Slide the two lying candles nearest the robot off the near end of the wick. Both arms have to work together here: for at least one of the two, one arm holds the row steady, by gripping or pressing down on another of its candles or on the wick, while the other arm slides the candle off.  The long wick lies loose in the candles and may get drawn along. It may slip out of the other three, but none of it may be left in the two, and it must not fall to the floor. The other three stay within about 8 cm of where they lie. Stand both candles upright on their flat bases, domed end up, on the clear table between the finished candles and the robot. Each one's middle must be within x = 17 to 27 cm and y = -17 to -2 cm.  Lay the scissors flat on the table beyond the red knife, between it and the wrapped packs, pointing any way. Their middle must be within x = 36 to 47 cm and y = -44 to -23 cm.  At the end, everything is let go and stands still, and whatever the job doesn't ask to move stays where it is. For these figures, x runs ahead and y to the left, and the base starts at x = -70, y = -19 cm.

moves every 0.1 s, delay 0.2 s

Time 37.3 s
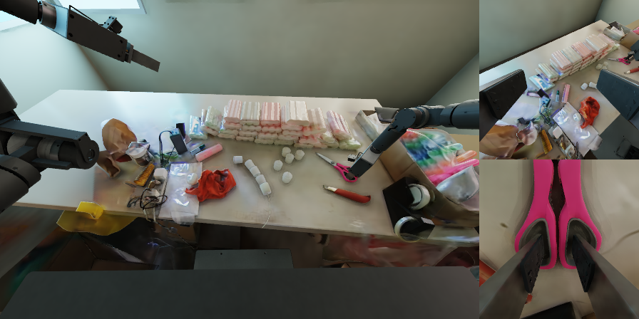C552 R623656349501600500574500567031e637537298 L437546372548565558577500437086e391559308 E500552

hold
R500499500
R500498500
R500494500
R500490500
R500488501500500500532
R500487501500500500532
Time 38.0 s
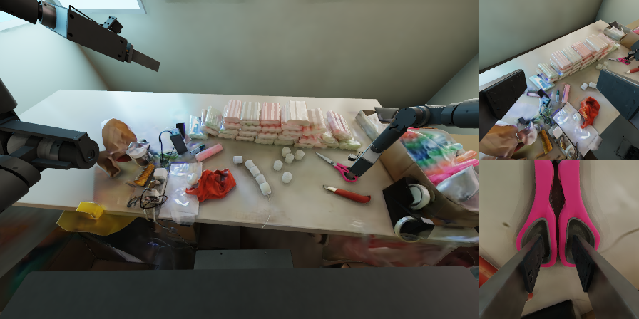C552 R623655349501600500574500567030e638537297 L437546372548565558577500437086e391559308 E500552

R501486500500500500511
R500486500
R500486500
R500486500
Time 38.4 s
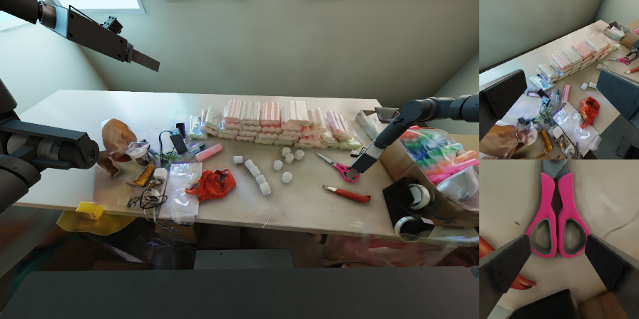C552 R622649349500600500574500567062e638534296 L437546372548565558577500437086e391559308 E500552

R500486501
R501486501
R501486500
R500486500
